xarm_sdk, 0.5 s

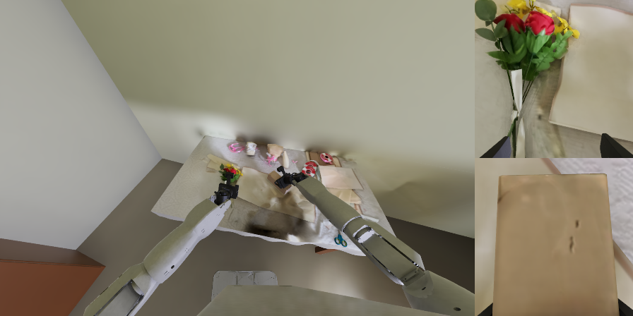R 684 -244 58, 46 34 -82, 58 -81 -1, 63. L 556 103 192, 69 -13 -71, -17 -99 1, 62. Base. Camera 158 60 909, 66 0 -75, 1 -100 0
right.set_servo_cartesian([684.2, -244.5, 58.1, -179.4, -34.7, 35.2])
right.set_gripper_position(597)
left.set_servo_cartesian([556.1, 103.0, 192.1, 179.5, -44.9, -9.5])
left.set_gripper_position(587)
base.move(0.0, 0.0, 0.0)

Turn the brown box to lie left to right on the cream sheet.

right.set_servo_cartesian([686.8, -250.4, 57.6, -179.8, -34.6, 55.5])
right.set_gripper_position(556)
left.set_servo_cartesian([556.0, 102.8, 191.8, 179.4, -44.9, -9.5])
left.set_gripper_position(598)
